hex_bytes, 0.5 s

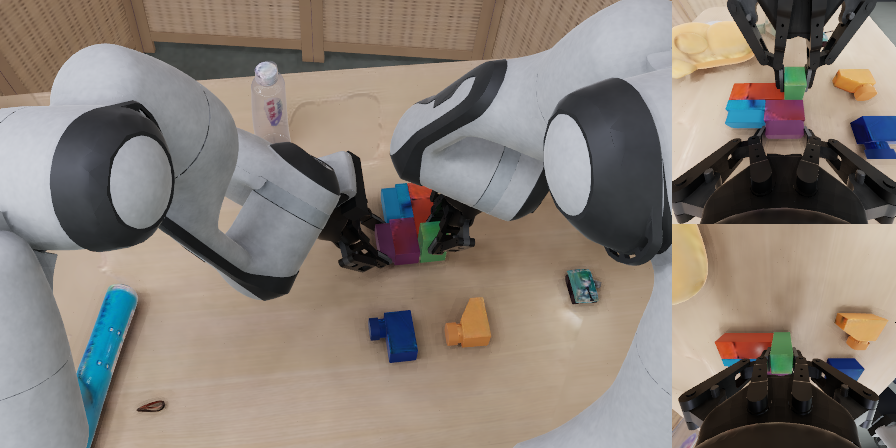R 145 1023 637, -27 96 -3, 11 0 -99, 29. L 62 1053 643, 64 76 7, 10 1 -99, 52. Camera 1078, 0 84 54, 100 0 0

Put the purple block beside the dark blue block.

8A8838782800800800FFF7F17F58078007F57FCDBB
